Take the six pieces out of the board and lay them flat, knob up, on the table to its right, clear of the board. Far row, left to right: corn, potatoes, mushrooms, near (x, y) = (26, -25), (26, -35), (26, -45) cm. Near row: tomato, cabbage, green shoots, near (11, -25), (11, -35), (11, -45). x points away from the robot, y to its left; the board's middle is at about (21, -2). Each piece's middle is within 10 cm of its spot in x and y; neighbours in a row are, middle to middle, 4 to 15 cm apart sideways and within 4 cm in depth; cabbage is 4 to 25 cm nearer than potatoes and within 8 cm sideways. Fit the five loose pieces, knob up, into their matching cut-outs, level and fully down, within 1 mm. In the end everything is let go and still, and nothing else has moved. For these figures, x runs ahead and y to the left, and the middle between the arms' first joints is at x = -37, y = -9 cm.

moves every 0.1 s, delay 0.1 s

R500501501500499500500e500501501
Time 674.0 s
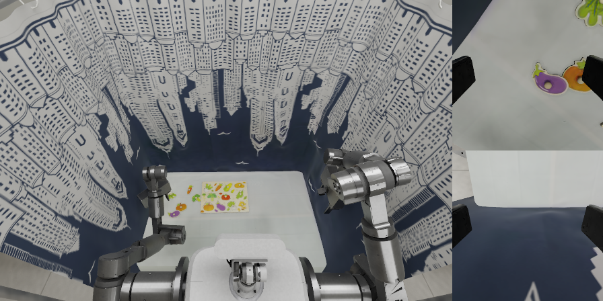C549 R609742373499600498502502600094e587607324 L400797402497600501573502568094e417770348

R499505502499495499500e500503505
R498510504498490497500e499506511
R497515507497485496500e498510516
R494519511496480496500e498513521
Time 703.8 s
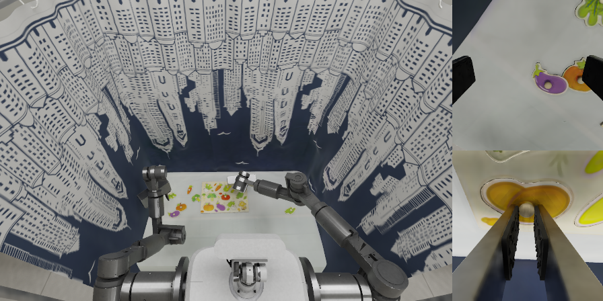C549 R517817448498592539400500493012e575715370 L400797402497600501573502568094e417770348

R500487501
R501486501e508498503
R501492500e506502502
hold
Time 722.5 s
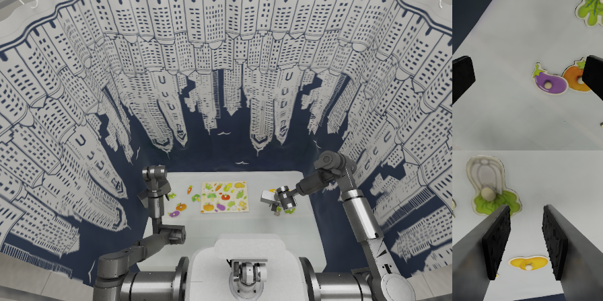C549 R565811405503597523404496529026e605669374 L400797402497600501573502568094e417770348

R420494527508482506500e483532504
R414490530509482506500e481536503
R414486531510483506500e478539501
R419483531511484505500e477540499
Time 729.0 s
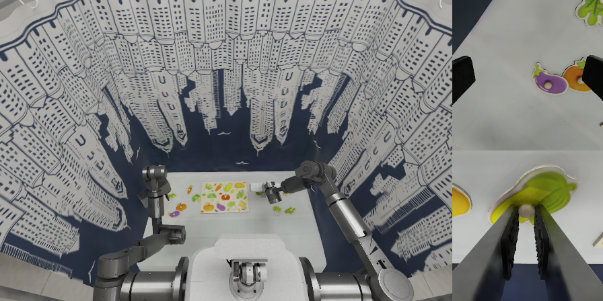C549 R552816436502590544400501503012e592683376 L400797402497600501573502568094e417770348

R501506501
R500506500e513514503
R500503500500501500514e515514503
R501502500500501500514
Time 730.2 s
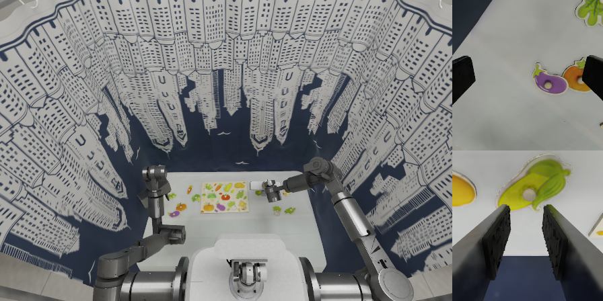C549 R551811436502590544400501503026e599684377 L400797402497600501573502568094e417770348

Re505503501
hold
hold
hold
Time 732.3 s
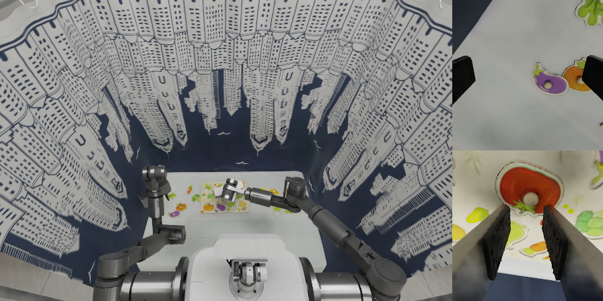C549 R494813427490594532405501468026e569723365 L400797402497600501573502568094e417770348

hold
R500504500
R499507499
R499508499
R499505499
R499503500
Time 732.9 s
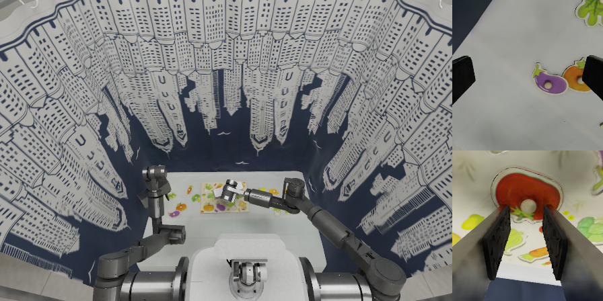C549 R494816426490594532405500468026e568724365 L400797402497600501573502568094e417770348

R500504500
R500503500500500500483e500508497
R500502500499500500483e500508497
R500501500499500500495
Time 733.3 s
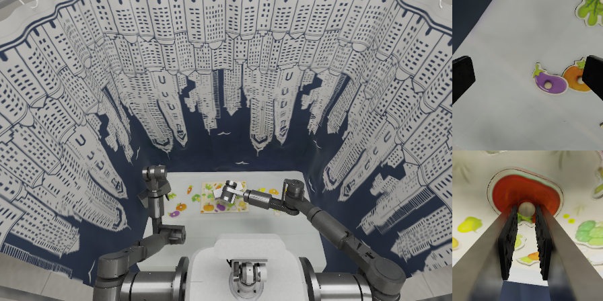C549 R493817426490594532405501467013e568726364 L400797402497600501573502568094e417770348

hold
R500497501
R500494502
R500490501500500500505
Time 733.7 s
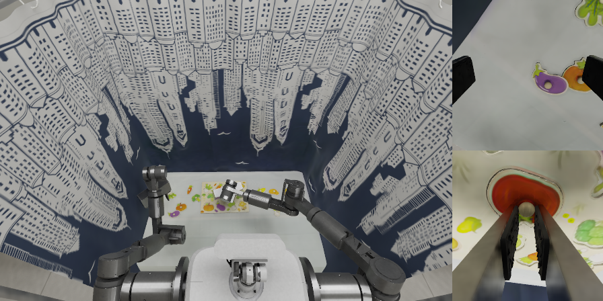C549 R494817426490594531405500468012e567726363 L400797402497600501573502568094e417770348

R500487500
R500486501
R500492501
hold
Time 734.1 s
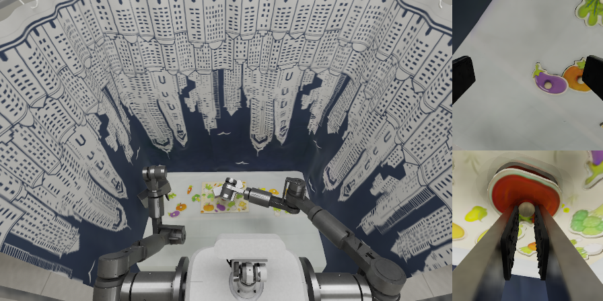C549 R494812426490594531406501467012e568724365 L400797402497600501573502568094e417770348

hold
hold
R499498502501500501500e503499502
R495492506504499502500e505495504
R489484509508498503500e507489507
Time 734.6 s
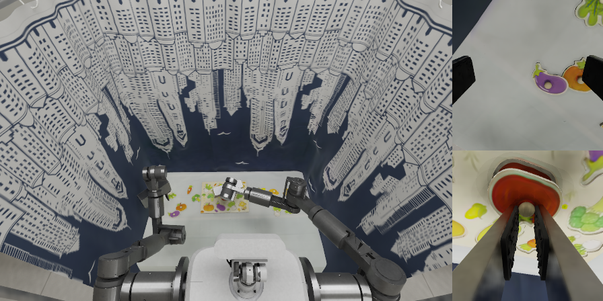C549 R493811427489594533406500467012e569723365 L400797402497600501573502568094e417770348

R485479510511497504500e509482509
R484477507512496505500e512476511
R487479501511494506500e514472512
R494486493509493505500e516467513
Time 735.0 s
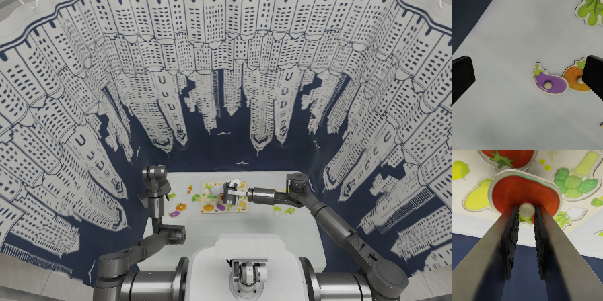C549 R486802430480586546407499463012e573714369 L400797402497600501573502568094e417770348

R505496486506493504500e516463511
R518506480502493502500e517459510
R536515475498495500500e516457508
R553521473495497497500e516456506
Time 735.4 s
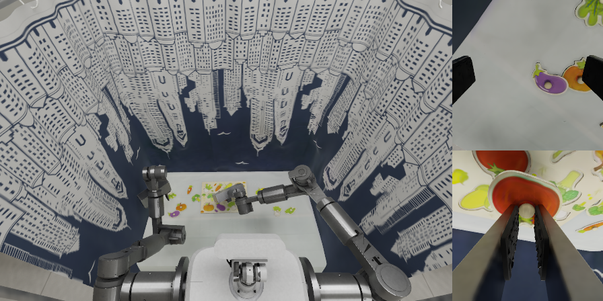C549 R490803422471582549411496454012e581699374 L400797402497600501573502568094e417770348

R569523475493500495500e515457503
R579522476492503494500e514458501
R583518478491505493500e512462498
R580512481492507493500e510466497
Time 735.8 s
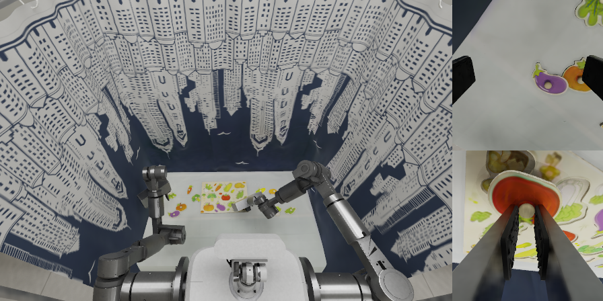C549 R521813410477589539410496457012e587681375 L400797402497600501573502568094e417770348

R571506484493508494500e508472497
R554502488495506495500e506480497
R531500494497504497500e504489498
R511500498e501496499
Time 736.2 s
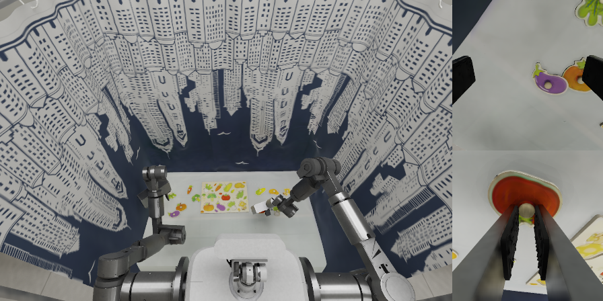C549 R548816403489594532406500466012e590670374 L400797402497600501573502568094e417770348

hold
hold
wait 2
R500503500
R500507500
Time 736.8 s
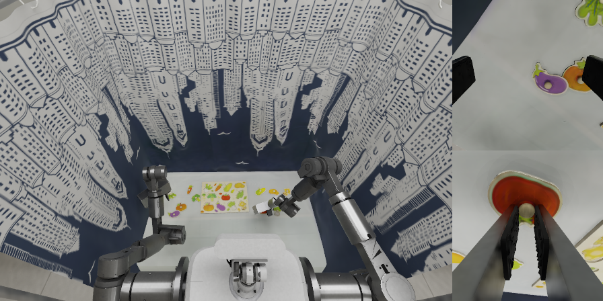C549 R549816403489594531406500467012e591670374 L400797402497600501573502568094e417770348

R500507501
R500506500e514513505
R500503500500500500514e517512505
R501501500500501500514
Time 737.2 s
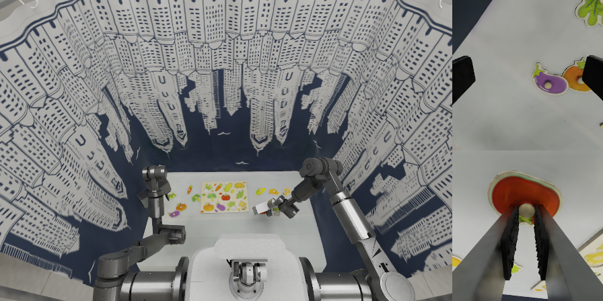C549 R549818403489594532406500467017e593673375 L400797402497600501573502568094e417770348

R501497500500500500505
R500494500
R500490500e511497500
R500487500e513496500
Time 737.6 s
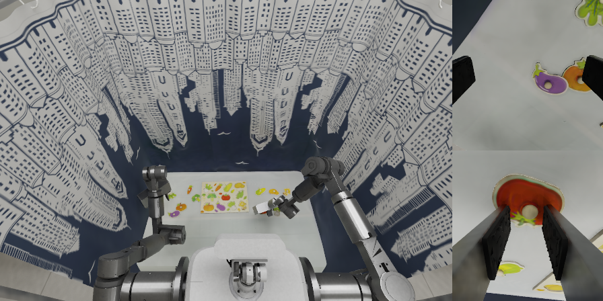C549 R550817403490594532406501467026e595673375 L400797402497600501573502568094e417770348

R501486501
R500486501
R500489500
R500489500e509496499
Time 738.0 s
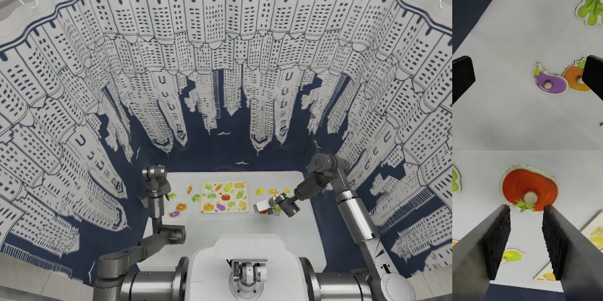C549 R550811403490594531405501467026e599669374 L400797402497600501573502568094e417770348

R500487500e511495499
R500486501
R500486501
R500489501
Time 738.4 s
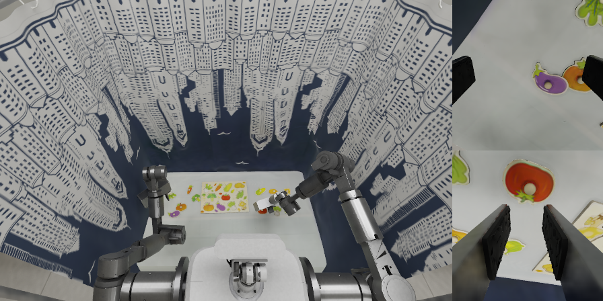C549 R550806403490594531406500467026e601665373 L400797402497600501573502568094e417770348

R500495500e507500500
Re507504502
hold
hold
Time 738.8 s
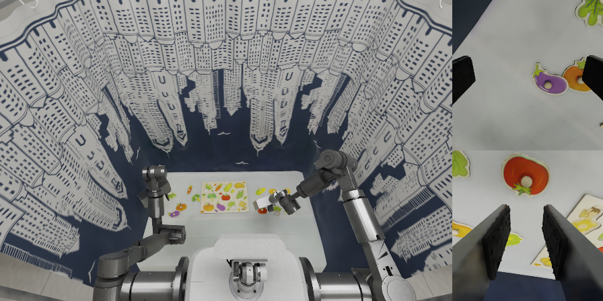C549 R549803403489594532406500467026e603663373 L400797402497600501573502568094e417770348

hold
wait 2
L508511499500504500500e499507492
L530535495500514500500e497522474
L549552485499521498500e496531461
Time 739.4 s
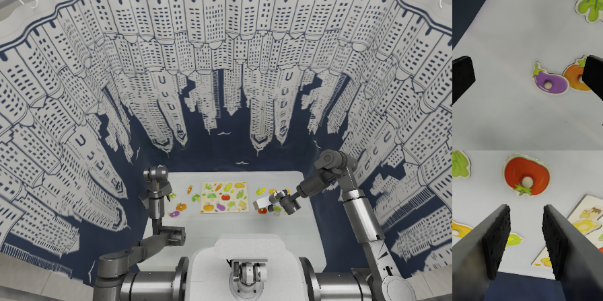C549 R549803403489594532406500467026e603663373 L403801401497600501577502564094e417772345

L543544481498517496500e497525466
L519520490499507498500e498511484
L503504498
hold
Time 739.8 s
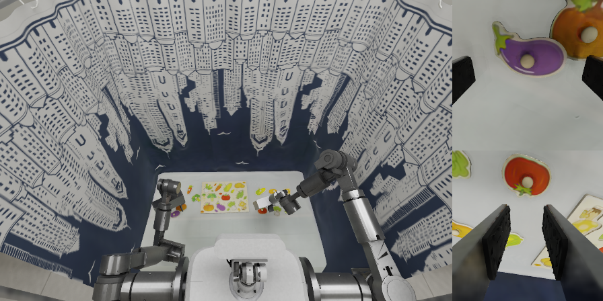C549 R549803403489594532406500467026e603663373 L417815396501600500588500548094e416780334

hold
hold
L500501500500500500483
L500501500500500500483
L499501500500500500477
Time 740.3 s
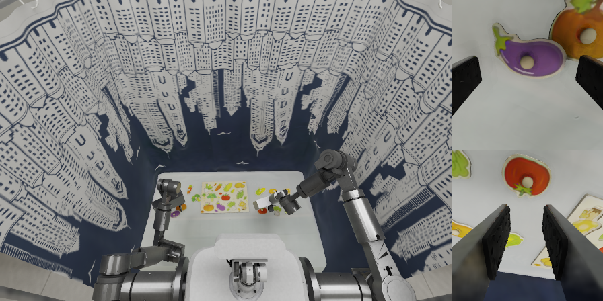C549 R549803403489594532406500467026e603663373 L417815396501600500588500548081e416780334

L499501500500500500481
L499501500500500500477
L500502500500500500481e491501500
L500502500500500500477e489501500
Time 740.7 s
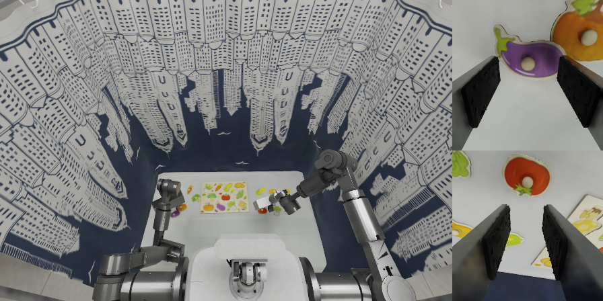C549 R549803403489594532406500467026e603663373 L416815396500600500587500548047e415780334

L499502500500500500481
L499505500500500500494
L500508500
L500505500
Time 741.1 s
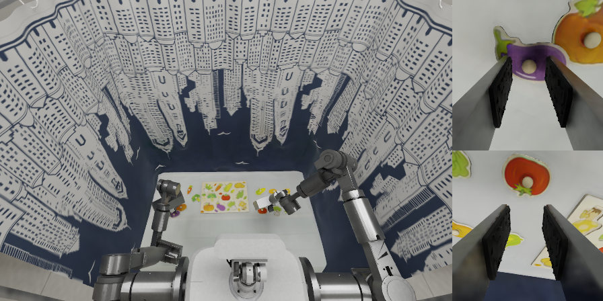C549 R549803403489594532406500467026e603663373 L416816396500600500587500549027e413781334

L500504499
L500505500
L500504500500500500482
L500502500500500500482e493500500
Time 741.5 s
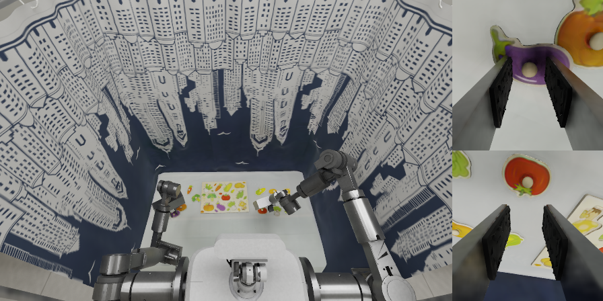C549 R549803403489594532406500467026e603663373 L416818396500600500587500549020e412781333

L500501500500500500495e493500500
hold
L500497500
L500494500
